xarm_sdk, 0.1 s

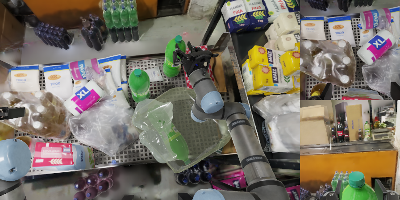R 830 -111 359, 94 22 -25, 21 -97 -10, 52. L 524 481 494, 34 0 -94, 1 -100 0, 87. Camera 365 46 1082, 29 -1 -96, -3 -100 0
right.set_servo_cartesian([830.0, -111.1, 358.6, -158.9, -74.7, -8.4])
right.set_gripper_position(509)
left.set_servo_cartesian([523.5, 480.7, 494.3, -179.9, -20.1, 0.3])
left.set_gripper_position(846)

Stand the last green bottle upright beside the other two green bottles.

right.set_servo_cartesian([800.9, -123.8, 346.8, -137.3, -62.2, -34.2])
right.set_gripper_position(511)
left.set_servo_cartesian([523.5, 480.9, 494.2, -179.8, -20.0, 0.2])
